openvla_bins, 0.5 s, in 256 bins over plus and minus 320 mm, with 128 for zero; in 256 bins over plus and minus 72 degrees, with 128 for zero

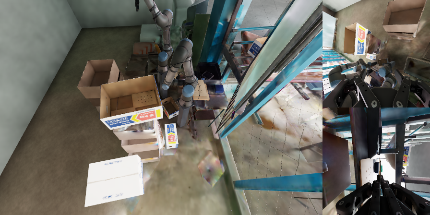R 361 -296 1589, 99 1 13, 12 -51 -85, 5. L -236 -974 1314, 2 89 45, -24 -43 87, 88. Camera 1300, -4 -52 -85

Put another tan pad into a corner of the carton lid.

100 97 114 158 117 144 0 128 128 128 128 128 128 255
